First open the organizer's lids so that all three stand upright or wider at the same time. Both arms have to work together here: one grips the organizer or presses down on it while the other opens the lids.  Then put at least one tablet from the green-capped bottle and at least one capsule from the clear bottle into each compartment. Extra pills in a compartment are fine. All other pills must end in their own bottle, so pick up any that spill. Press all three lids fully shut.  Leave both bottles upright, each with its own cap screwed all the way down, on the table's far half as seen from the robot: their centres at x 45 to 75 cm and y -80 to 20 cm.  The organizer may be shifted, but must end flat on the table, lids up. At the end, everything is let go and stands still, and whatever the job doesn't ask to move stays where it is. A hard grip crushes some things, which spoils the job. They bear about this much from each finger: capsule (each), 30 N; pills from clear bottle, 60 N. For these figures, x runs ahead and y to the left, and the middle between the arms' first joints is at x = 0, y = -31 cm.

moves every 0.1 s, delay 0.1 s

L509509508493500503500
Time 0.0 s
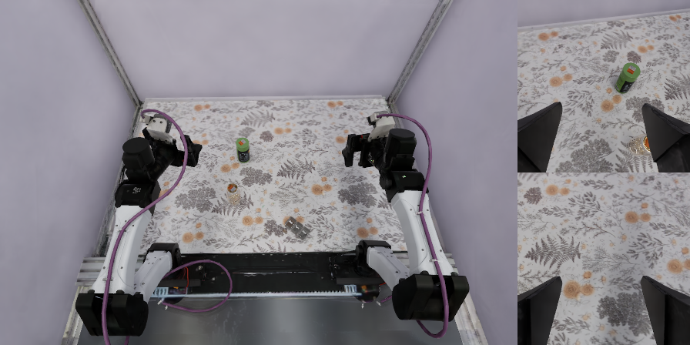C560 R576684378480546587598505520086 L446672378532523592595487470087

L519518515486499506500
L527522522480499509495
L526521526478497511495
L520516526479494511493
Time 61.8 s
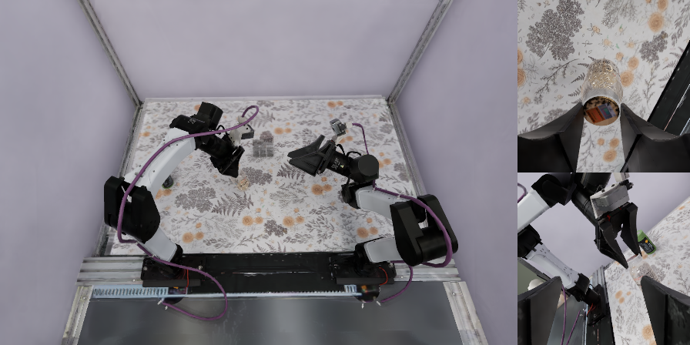C560 R522670363408474530504569572086 L482697368562578507544473414039

L516455499484496473490
L517453500484496472490
L517452501484496472490
L517451504485496471490
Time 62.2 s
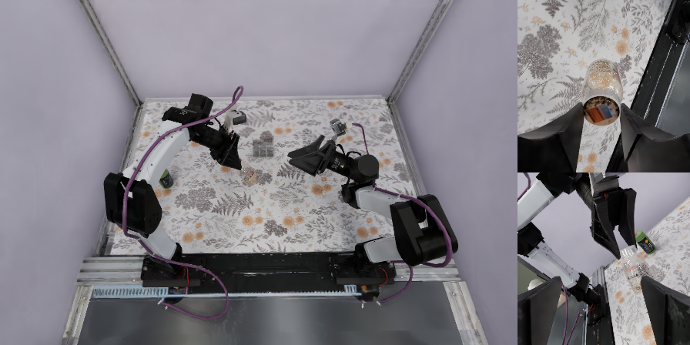C560 R522670363408474530504569572086 L485688369578563501540451422039

L518450506486496471490
L518448508487496470490
L518448509488496470490
L517450509487497470490
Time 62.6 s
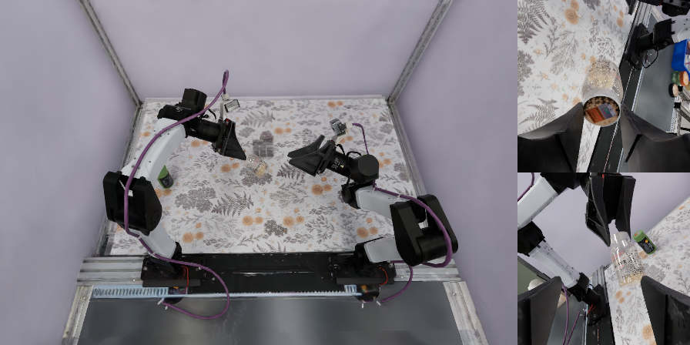C560 R522670363408474530504569572086 L490678371591542499530433433039

L517451507487497471490
L517445507490497471490
L511448505497499477490
L507453502502501484490
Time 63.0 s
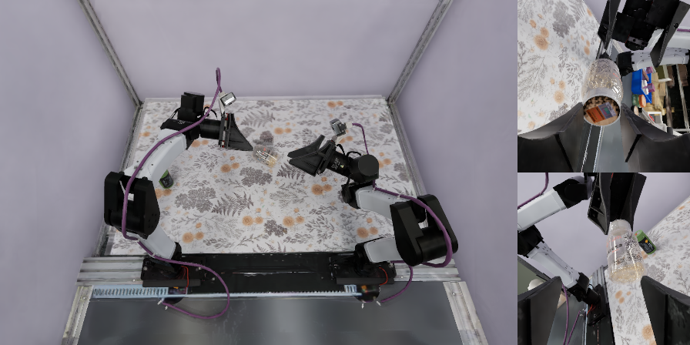C560 R522670363408474530504569572086 L496673374598520500517416448039

L503462499505502489490
L501471496505502494490
L499480495505501496490
L499484495504501497490
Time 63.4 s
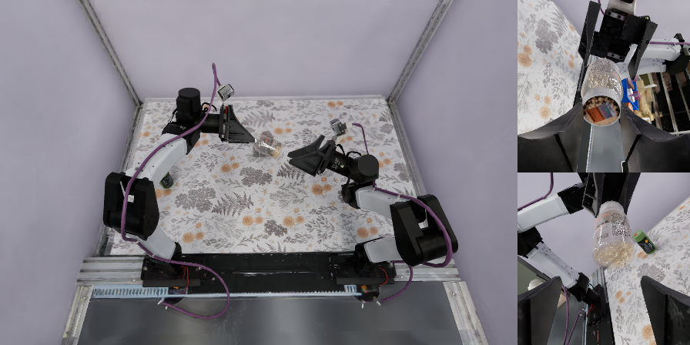C560 R522670363408474530504569572086 L497666375600510500508415449039

L498486495505500498490
L499488496504500498490
L499492497503500499490
L500498499
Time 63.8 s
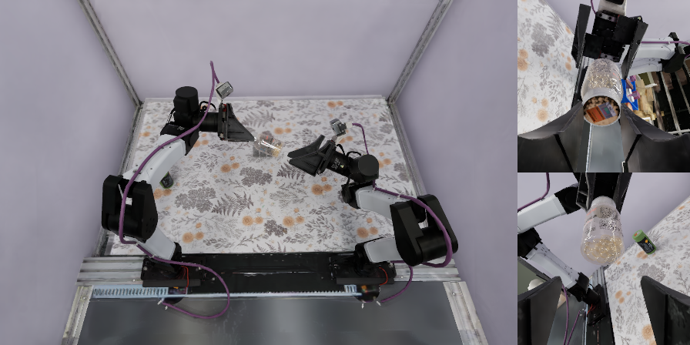C560 R522670363408474530504569572086 L497662374600508500506416446039

L500503501
L500504502
L500504502
L500504502
L500503502
L500503502
L500503502
L500503502
L500503502
R489496503 L500503502
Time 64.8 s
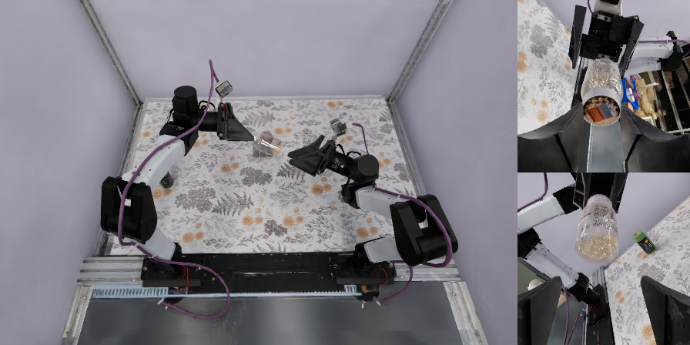C560 R522670363408474530504569572086 L497662374600507499506417445039

R479492506 L500503502
R480491506 L500502502
R479485512 L500502502
R481482516502504502500 L500502502
